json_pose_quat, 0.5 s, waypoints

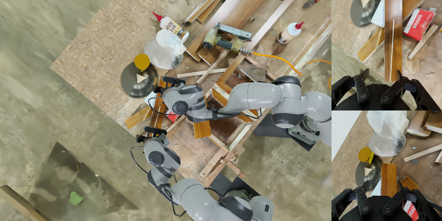R 743 63 112, 43 -18 -89, -82 -48 -30, 88. L 631 332 75, 28 -9 -96, -88 -43 -22, 88. Camera 583 227 1494, 5 -5 -100, -77 -64 0
{"right": {"position": [0.743, 0.063, 0.112], "rotation": [0.039, -0.828, 0.508, -0.236], "gripper": 0.088}, "left": {"position": [0.631, 0.332, 0.075], "rotation": [0.039, -0.834, 0.531, -0.142], "gripper": 0.088}}

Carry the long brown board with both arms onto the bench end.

{"left": {"position": [0.603, 0.330, 0.078], "rotation": [0.045, -0.847, 0.503, -0.164]}}
